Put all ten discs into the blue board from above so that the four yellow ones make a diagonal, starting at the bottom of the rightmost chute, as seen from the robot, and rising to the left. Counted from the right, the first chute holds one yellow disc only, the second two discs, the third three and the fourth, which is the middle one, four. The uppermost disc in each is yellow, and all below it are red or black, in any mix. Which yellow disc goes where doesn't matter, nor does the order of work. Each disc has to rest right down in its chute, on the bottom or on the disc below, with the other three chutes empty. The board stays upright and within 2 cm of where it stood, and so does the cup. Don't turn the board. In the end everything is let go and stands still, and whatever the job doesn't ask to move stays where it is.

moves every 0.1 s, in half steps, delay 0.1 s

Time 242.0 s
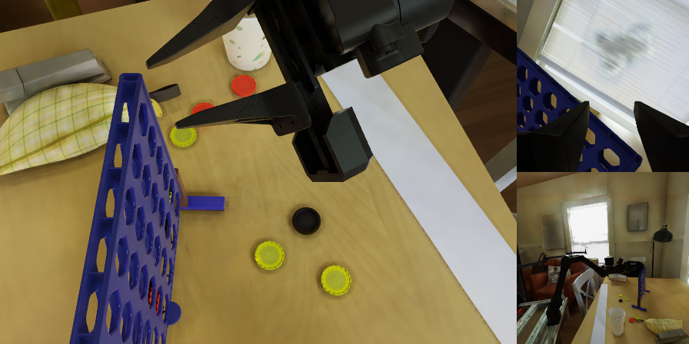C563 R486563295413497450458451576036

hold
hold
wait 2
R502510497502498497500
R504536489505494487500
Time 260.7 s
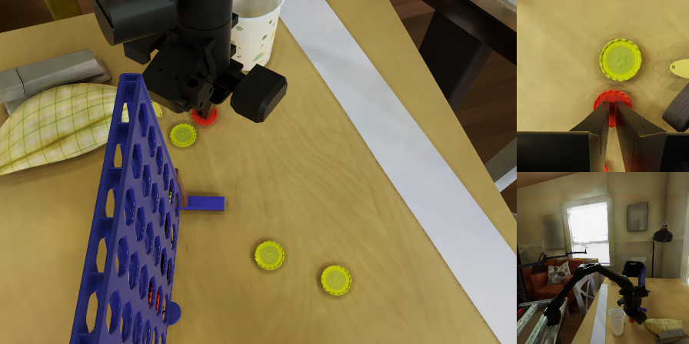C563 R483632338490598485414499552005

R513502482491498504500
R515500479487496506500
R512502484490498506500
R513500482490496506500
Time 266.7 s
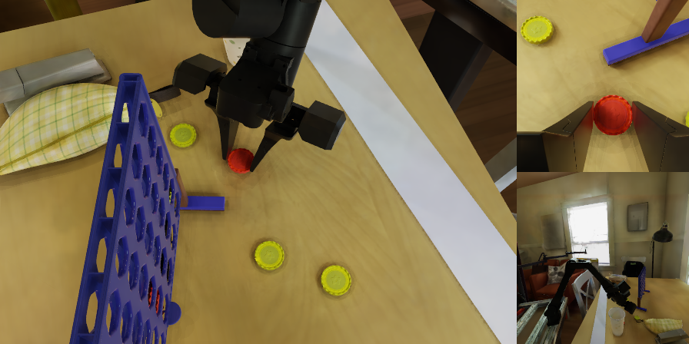C563 R495630319470579447410494543029

R508488491495500520500
R509486489494500522500
R509488489494500522500
R506488490492500521500
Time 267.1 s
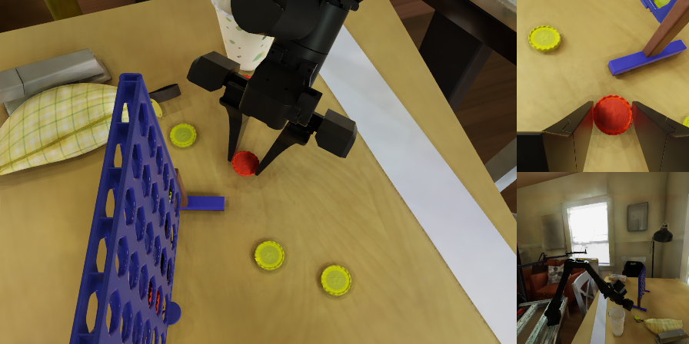C563 R496628317458572444412482543029

R506488490493500519500
R508488491493500519500
R508488491492502521500
R508488491492502521500
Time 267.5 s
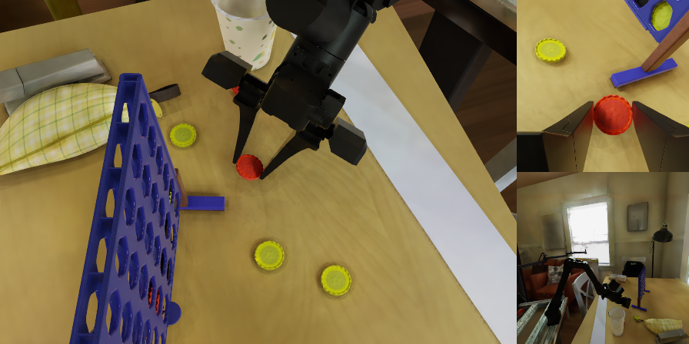C563 R497626315449563441415472544029

R510484487489502526500
R513480482483504532500
R510486487489502523500
R505494496495500509500
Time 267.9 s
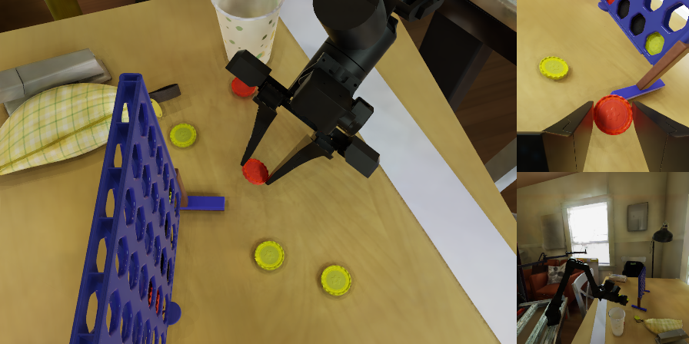C563 R499623312438547438422461549029

hold
hold
hold
hold
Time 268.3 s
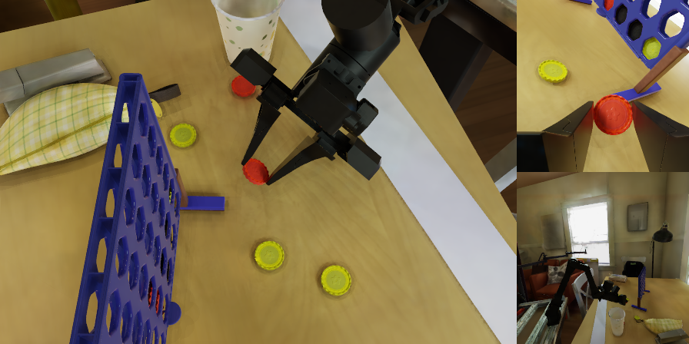C563 R499623312437545437423459549029

R496490491498500503500
R481468470493502512500
R463436441486504524500
R453406419478508533500
R454382405469510540500
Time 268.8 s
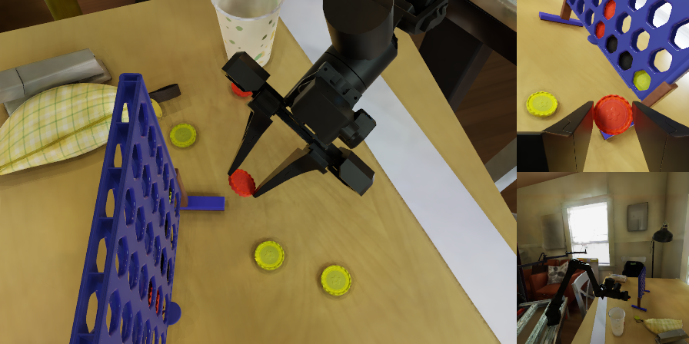C563 R494615304431534436428455553029

R462370403464510541500
R473364408461512539500
R487364420459512534500
R498376436460512528500
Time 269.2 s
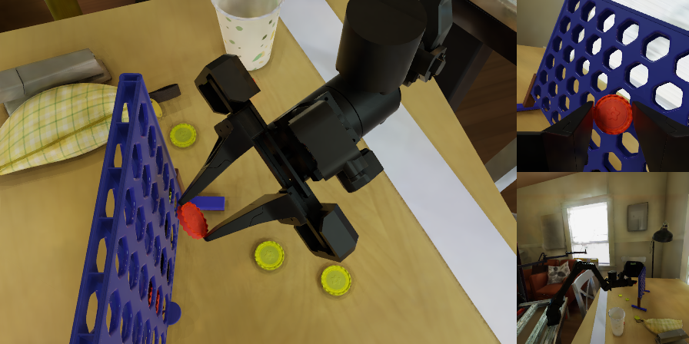C563 R487590285422497437446452569029

R506398450465510524500
R510422467471508518500
R507454483482506510500
R501482494494502503500
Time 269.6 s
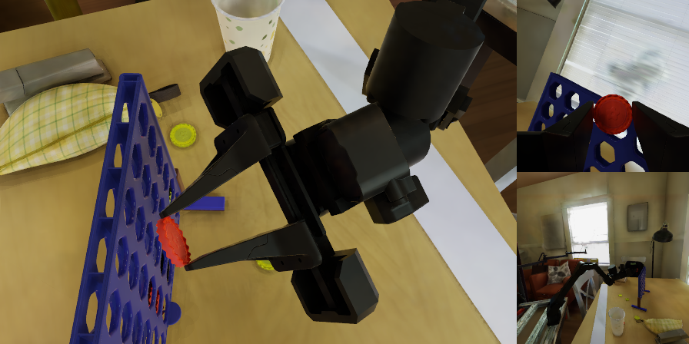C563 R488571275420472446457462582029

hold
hold
hold
hold
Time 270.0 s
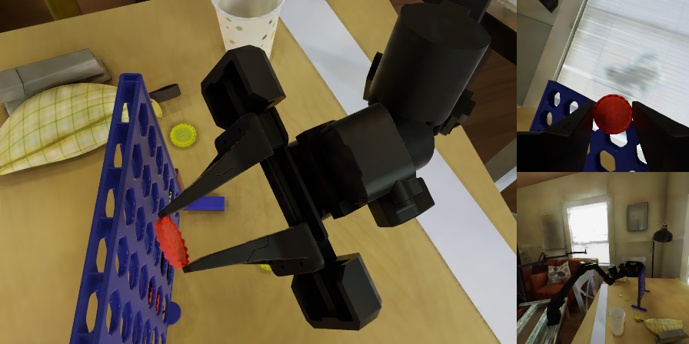C563 R488570274420471447458463583029

R490492501499504506500
R481488501498506511500
R478488501497508512500
R487492502499504506500
R488494500499504506500
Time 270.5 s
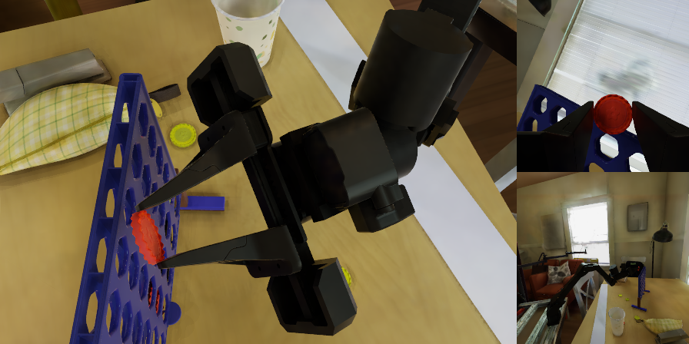C563 R484568275420465450464461585029

R487492499498504508500
R487490499498506508500
R486492501500506507500
R488494500499504506500
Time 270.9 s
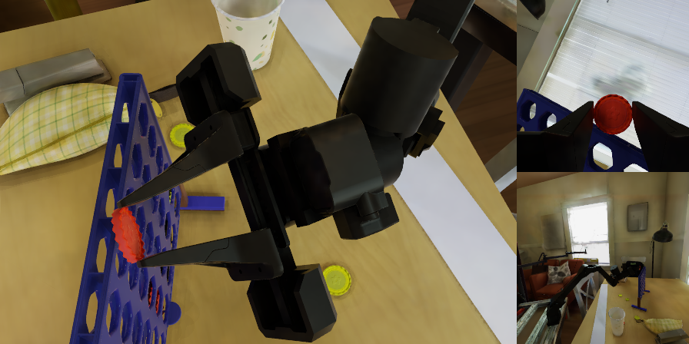C563 R482567274421461453468461586029

R489496503498504508500
R489500503497506512500
R487498502496508514500
R490498501496508511500
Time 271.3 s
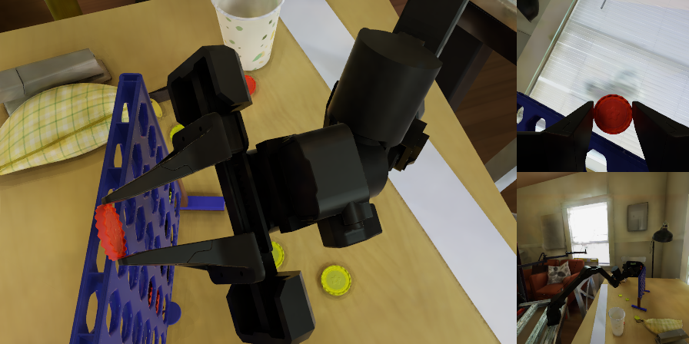C563 R480566274422455456474460588029

R491498499497506510500
R491500499497506510500
R490502501499504506500
R492504502
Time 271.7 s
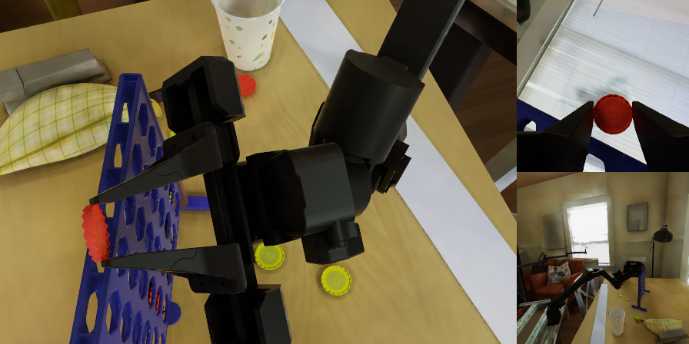C563 R478566274424449461480461590029

R496502500
R498506499
R498508499
R500510500
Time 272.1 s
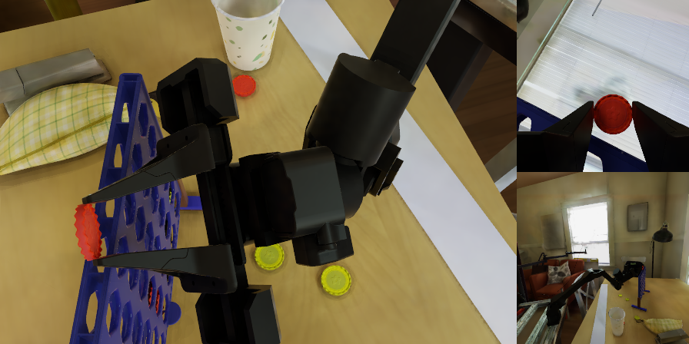C563 R477567275424448461481460590029

R500510500
R500510500
R500506500
hold
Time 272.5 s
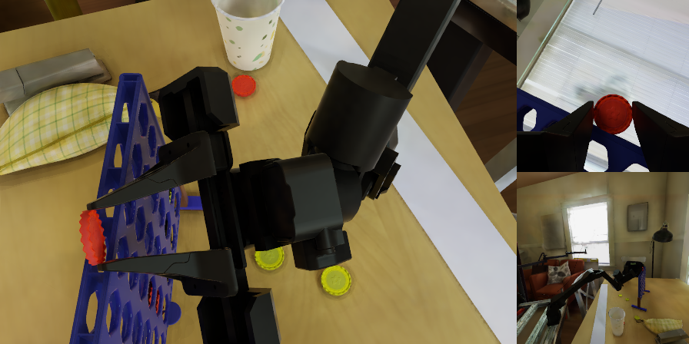C563 R477569274424448461481460590029

hold
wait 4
R500498500500500500514
R500492500500500500508
R505494503500498496500
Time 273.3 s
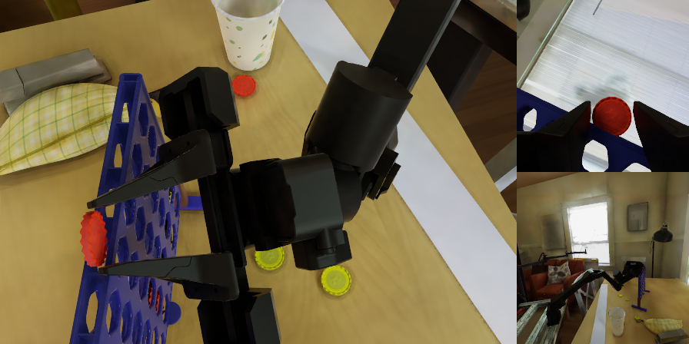C563 R477568275424448461481460590038

R511496504502496492495
R513496505503494490500
R510496503502496492500
R512492507506492482500
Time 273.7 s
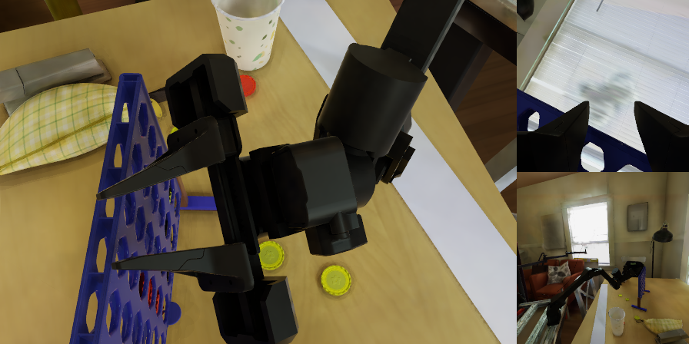C563 R479567275423453458477460589036

R518490508510488471500
R521488512513488466500
R522488510515490467500
R512492507508494479500
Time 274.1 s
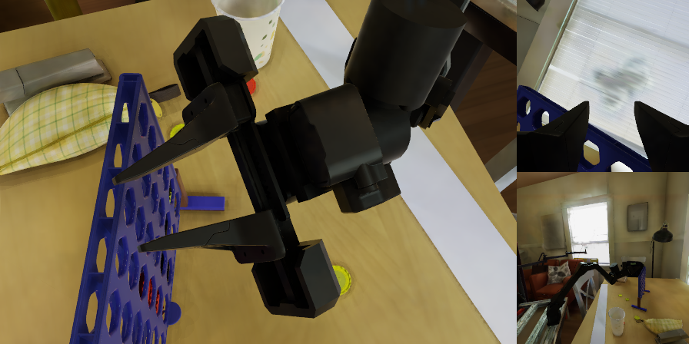C563 R483565277418471450463460584036

R503498502502498492500
hold
hold
hold
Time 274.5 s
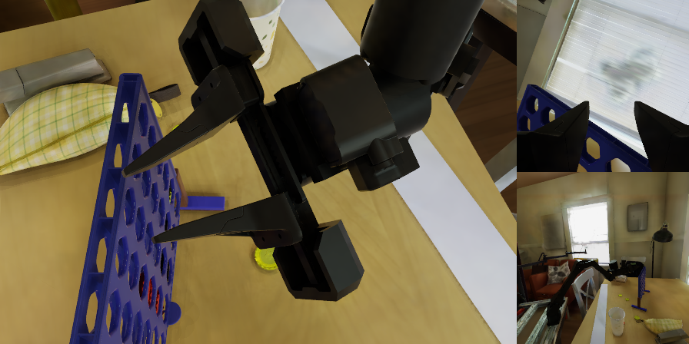C563 R484564278418477448459461582036

R497498501
R489496503503502499500
R477492507506504497500
R464490514510504494500
R455484522513506494500
R449480528517508491500
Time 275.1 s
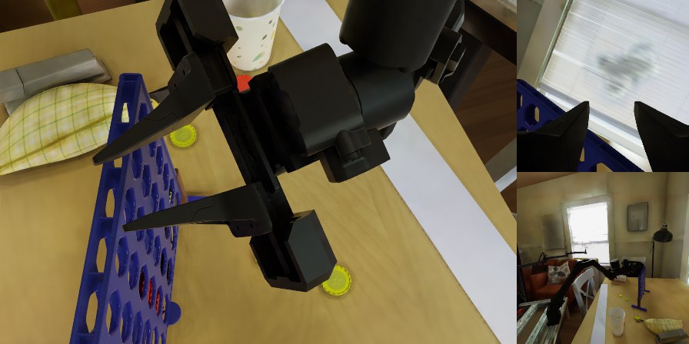C563 R478563280416482449460457581036

R445478535518510490500
R442476543519510488500
R443476550520510486500
R444470560521510484500
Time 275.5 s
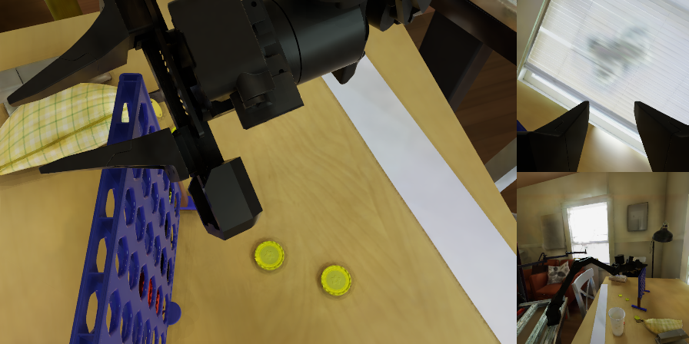C563 R467559287412495454462450578036

R449470567519510483500
R454470575519512483500
R460470581519512483500
R469474584517512482500
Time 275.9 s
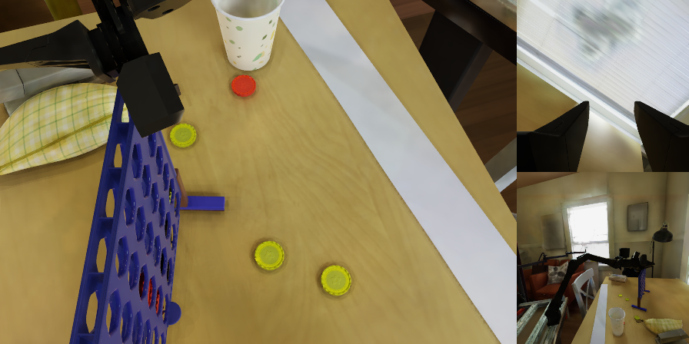C563 R457553301409512461462444574036

R479474583516510481500
R486476580516510481500
R492478577515508483500
R498480571511508485500
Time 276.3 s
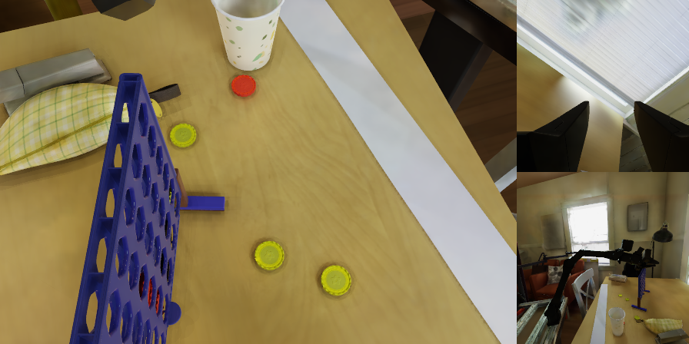C563 R453547318408527470460441570036

R502484564508506486500
R506486550507506488500
R505490538507504492500
R504496521
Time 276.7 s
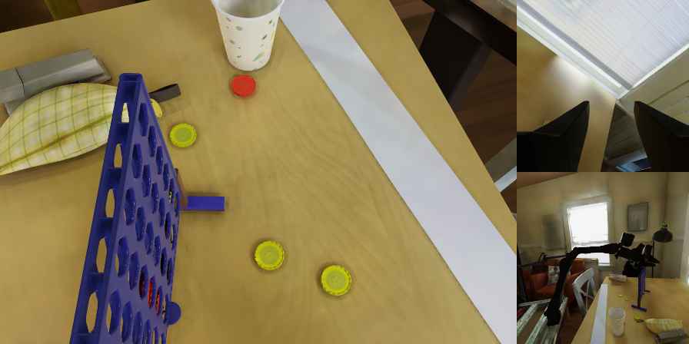C563 R453544329410537476458441569036

R499498509
hold
hold
hold
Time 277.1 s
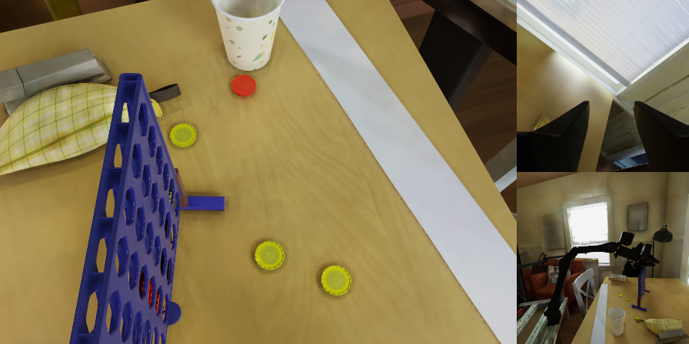C563 R453543331410537477458440568036

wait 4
R501510498502500497500
R500542496508498486500
R501584494517498475500
R507626492526496464500
R519658495533494452500
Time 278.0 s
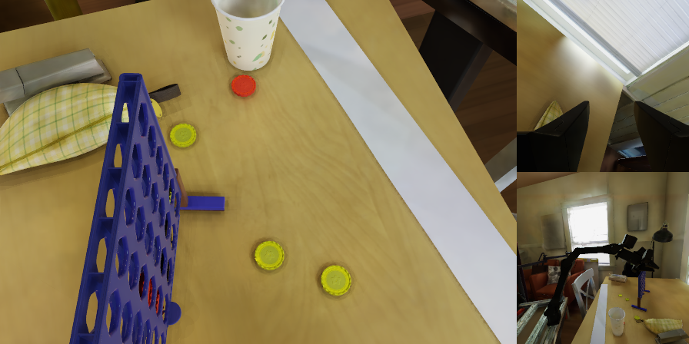C563 R454554331416549479450441563036

R534674501537494445500
R550684513541494438500
R567682523543494435500
R582668534544494433500
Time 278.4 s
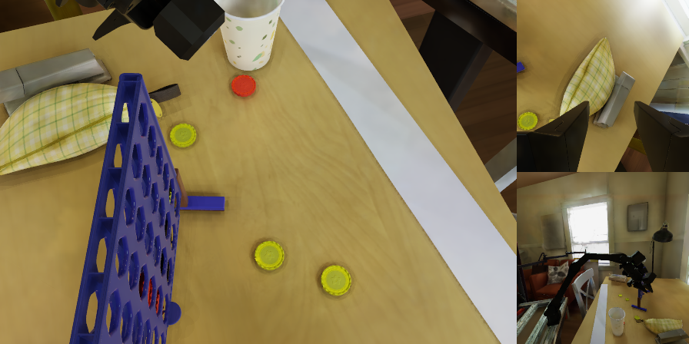C563 R462589332443582493426451546036

R590650544543494435500
R594626549542494437500
R593602548539494442500
R586576546535494449500
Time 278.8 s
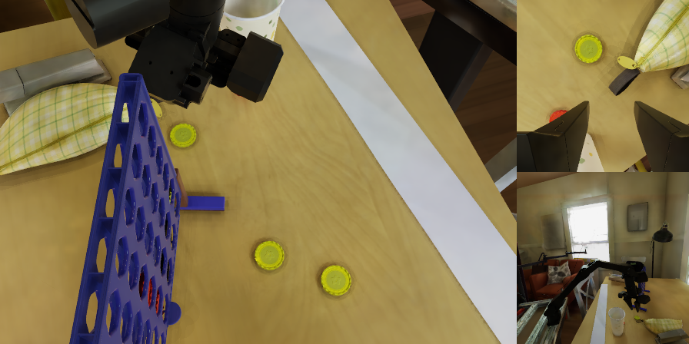C563 R481617341484597519408478532036

R572554540528496456500
R553534531521498468500
R531518518513498482500
R514506508505500491500
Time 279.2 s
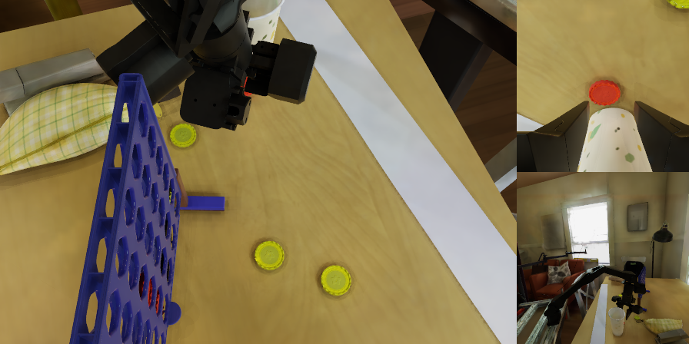C563 R494626348509593535404498527036

R503502502
hold
hold
hold
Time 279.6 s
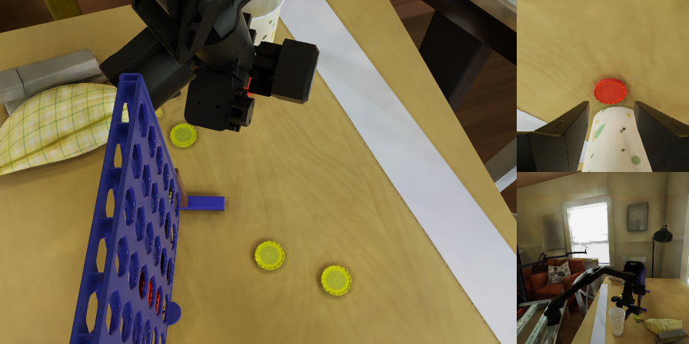C563 R495627348511593536404500527036

hold
R502508508502500501472
R506516517502500501472
R507520520500500500487
R504522514500500500508
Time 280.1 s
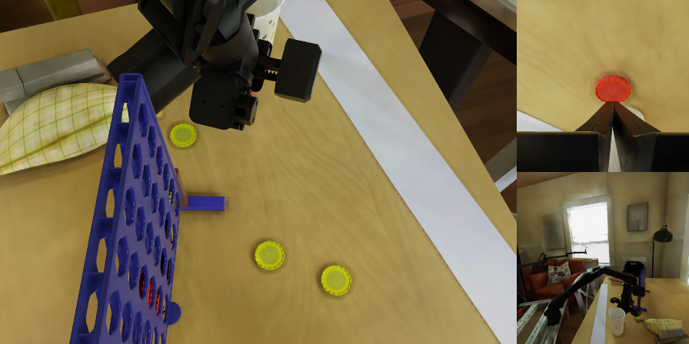C563 R496629350511592537404500528004

R502522508
R505514491495500501500
R507506476489500503500
R507502469481498505500
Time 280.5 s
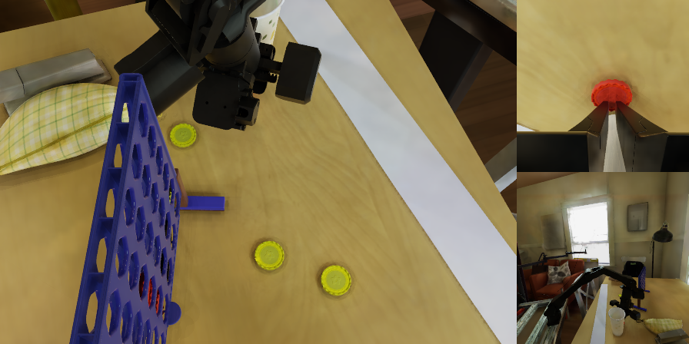C563 R496632351510593535404500528006

R508502470473500507500
R508504470472500509500
R507504472472500509500
R508502470473500507500
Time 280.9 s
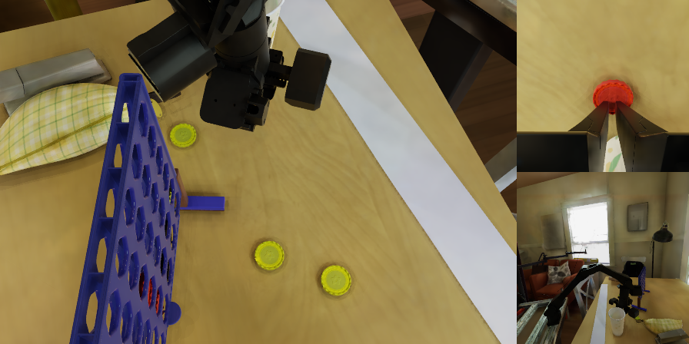C563 R498632345505598519404500528006

R511504469471498506500
R507502469475498506500
R505502468481500505500
R503502467484500504500
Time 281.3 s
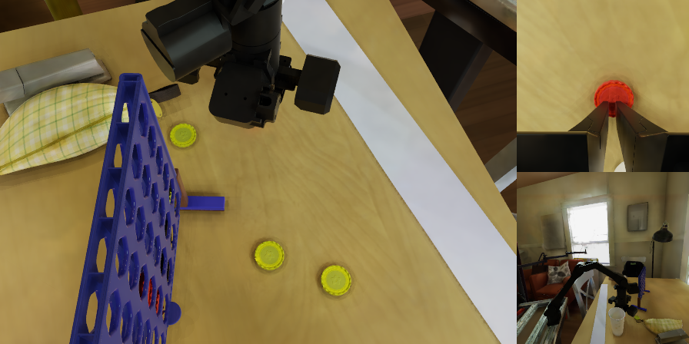C563 R499632339500600501404499527006

R503504476487500502500
R504502477484500504500
R510502476476500505500
R511502469473500507500
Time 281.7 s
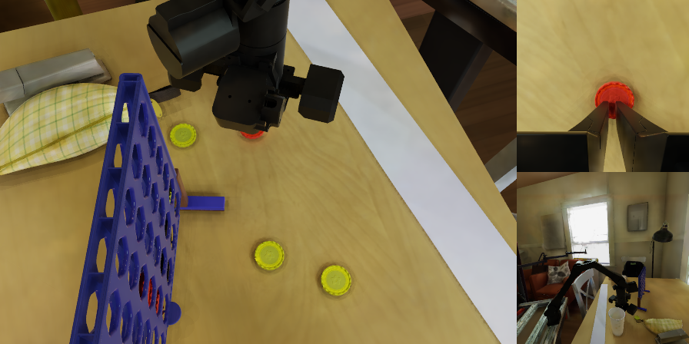C563 R499632334496599489404499527006

R511502469473500507500
R512502472473500507500
R511502474473498507500
R510504483482498503500
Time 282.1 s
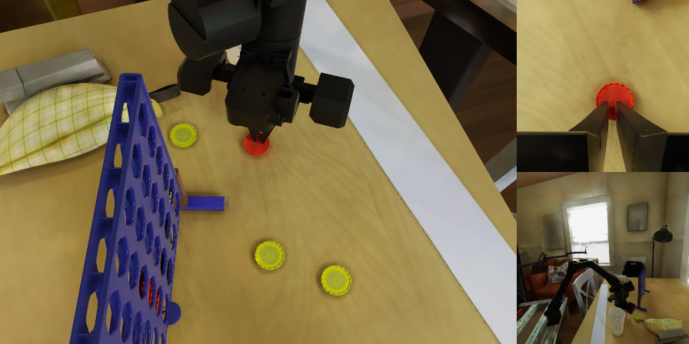C563 R501632328490595470404499527006

R509504484485500503500
R507502483484500504500
R507502483484500504500
R509504484485500503500
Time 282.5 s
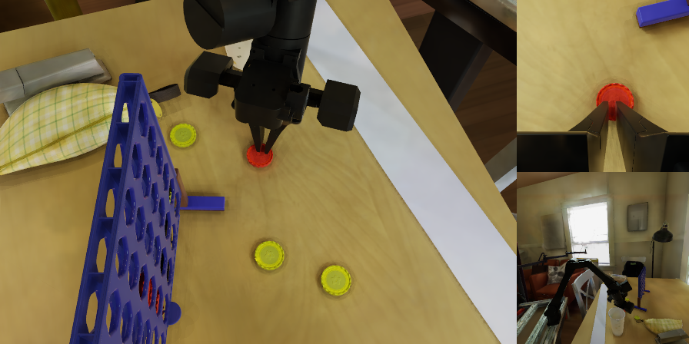C563 R502632324487590458404499527006

R509504484485500503500
R508504486485500503500
R506504490489500503500
R505496496
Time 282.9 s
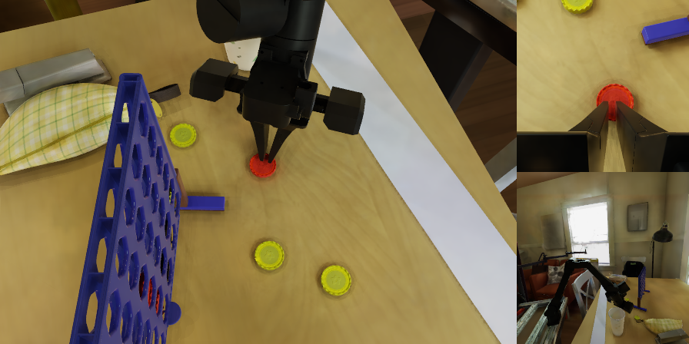C563 R502631321484584448404499528006

R503486499
R504480509
R501476514
R502482513
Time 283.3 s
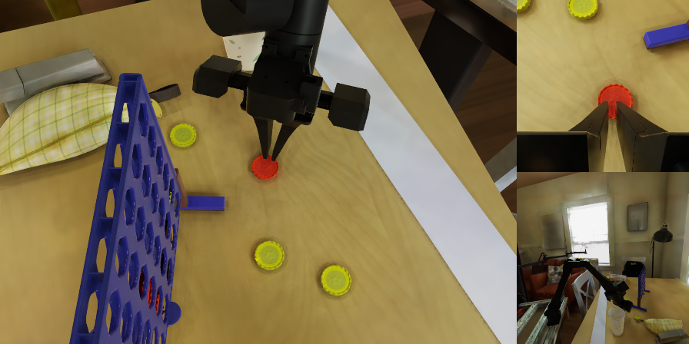C563 R503629322485584448404500528006

R503492506
hold
hold
hold
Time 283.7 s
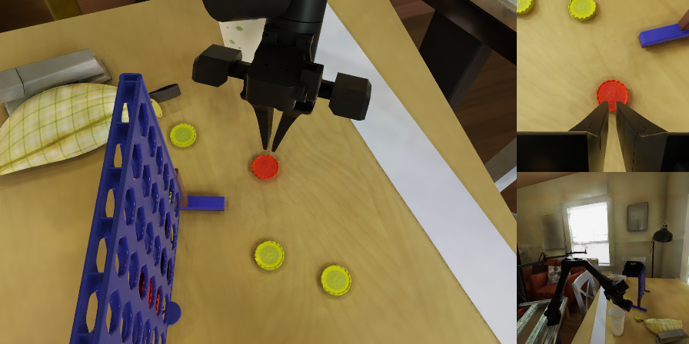C563 R503627323484584448404500528006

R498504496500500500537
R495508492500500500537
R495508488500498500523
R496508491
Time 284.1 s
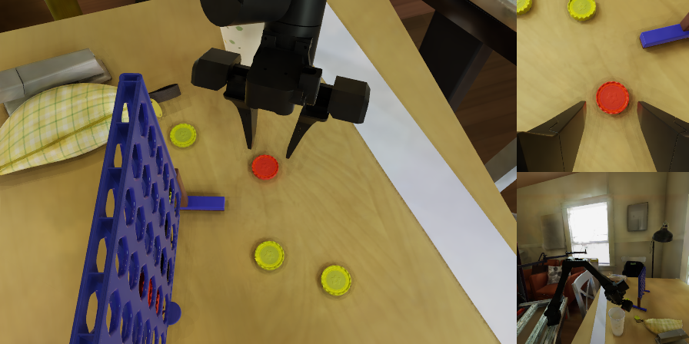C563 R503628322485584448404500527043

R496506491
R497506494
R495504492
R496504495
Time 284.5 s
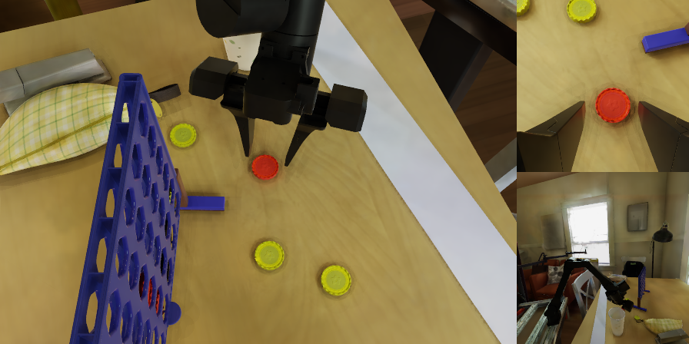C563 R503629320485584448404500527043

R498504496
R499506497
R498508496
R499510495
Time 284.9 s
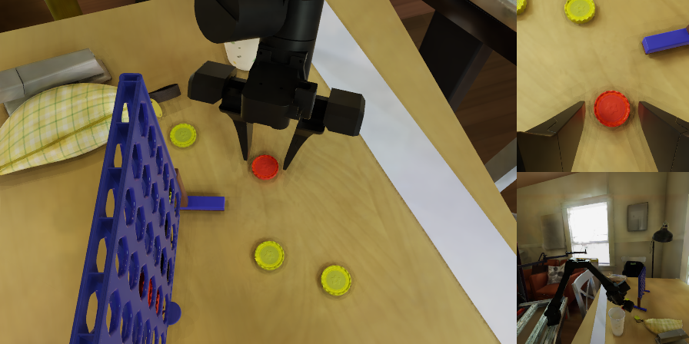C563 R502630320485584448404500527043

R499508495
R500508496
R499508497
R497508498
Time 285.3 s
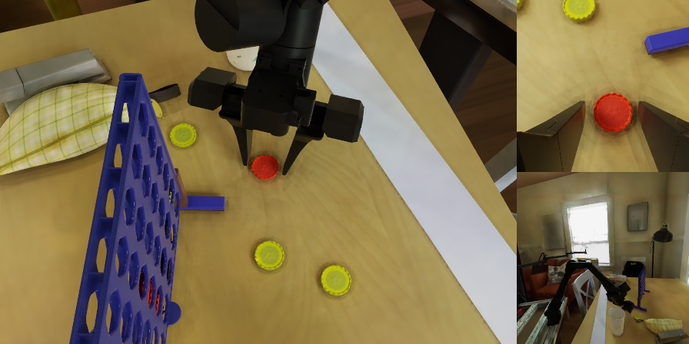C563 R502632319485584448404500527043

R498506499
hold
hold
hold
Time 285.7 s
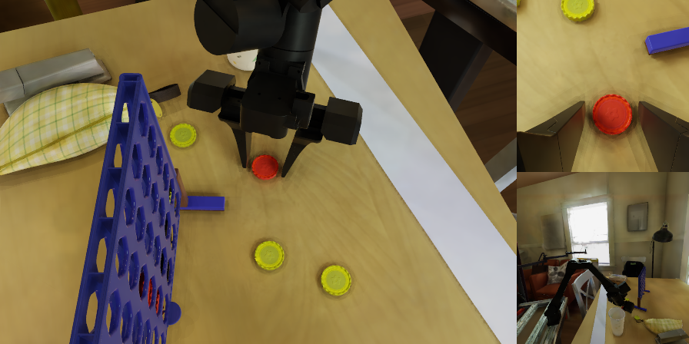C563 R502633319485584448404499527043

R500502500498502499495
R500500500498502499495
R502502501500500500493
R500500500502500501493
R500500500500500500495
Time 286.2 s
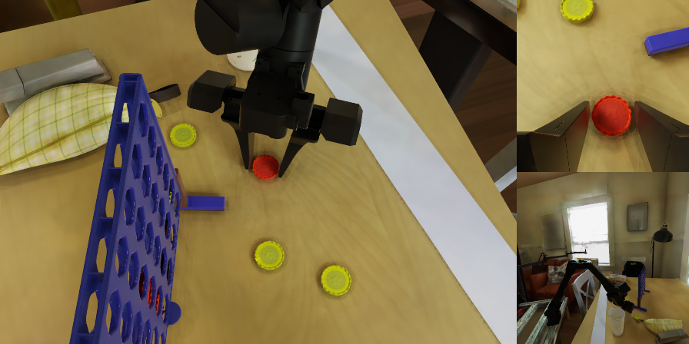C563 R502633318485583447404500527033

R500500500500500500494
R502490501500500500495
R500482500502498501495
R499480502499500509495
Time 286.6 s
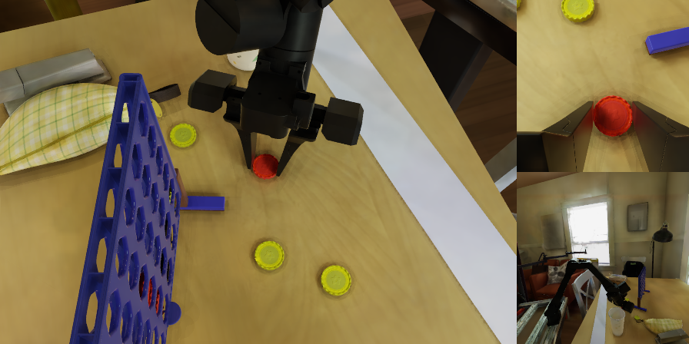C563 R502632319485584448404500527029

R500482500494500518495
R503486502494500522500
R502486501494500522506
R501484503495502520500
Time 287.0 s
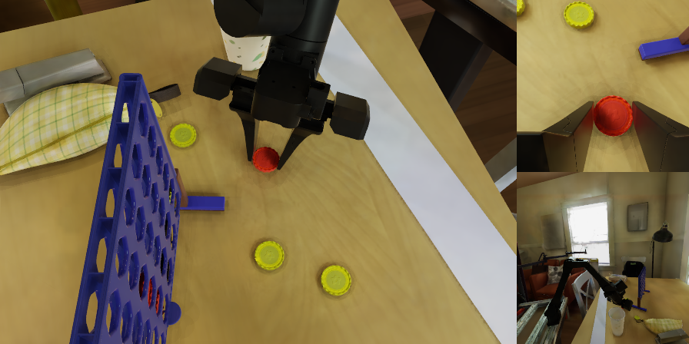C563 R502629319476580446404490527029

R501484503493502519500
R502484501492502521500
R502484501492502521500
R503478502488504528500
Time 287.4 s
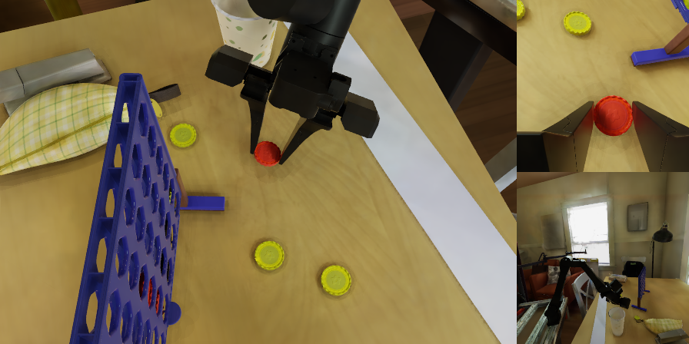C563 R503627320465574443407478529029

R506474506486506536500
R504484505491504523500
R500492500498500508500
R498496499
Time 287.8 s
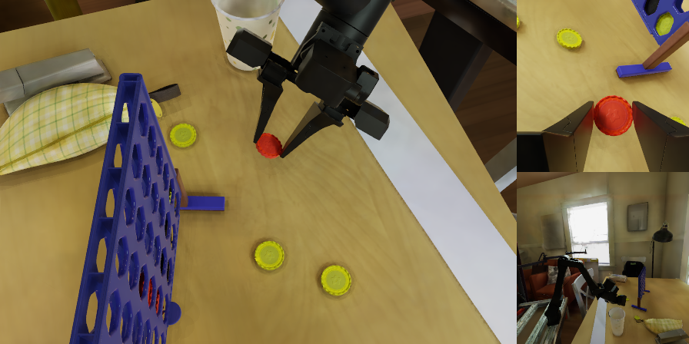C563 R503623321451563440413464534029

hold
R499496497
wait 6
R492492490497502505500
R474470469491504516500
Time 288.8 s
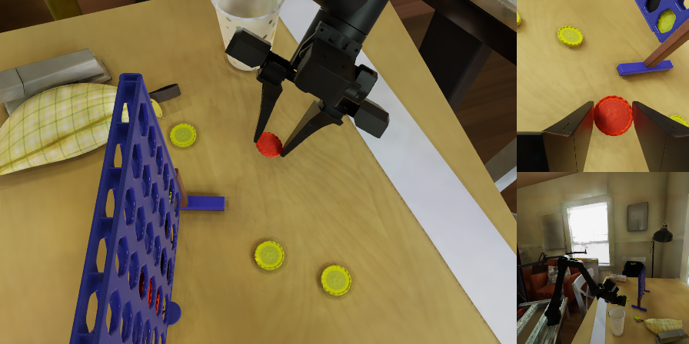C563 R503623320451562439413464533029

R452440439484506530500
R437410419476512541500
R437384402466514550500
R446364399458518552500
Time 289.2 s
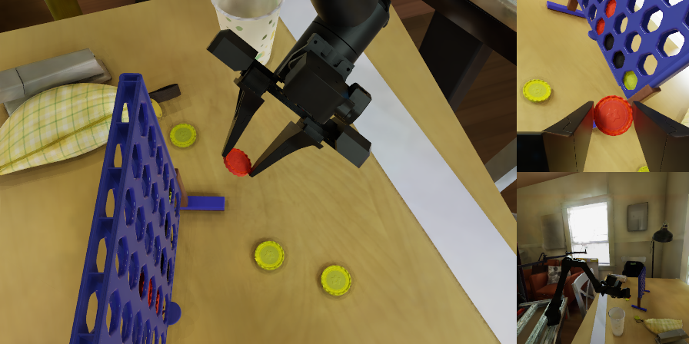C563 R493610307436541435425450543029

R462358406453520549500
R481360422448520541500
R499376439447518534500
R509398457453516525500
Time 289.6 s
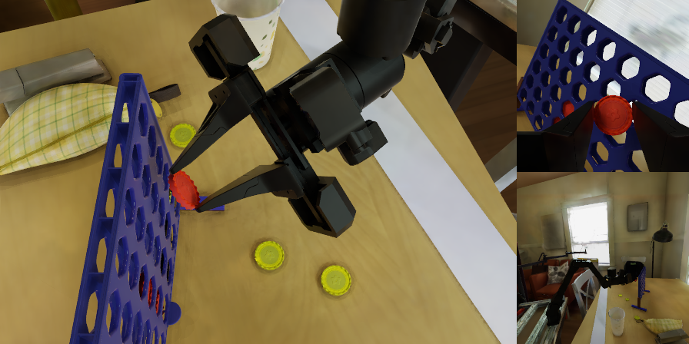C563 R486583288421496439449447568029

R512426475462512517500
R509458489476508509500
R505486496491504504500
hold
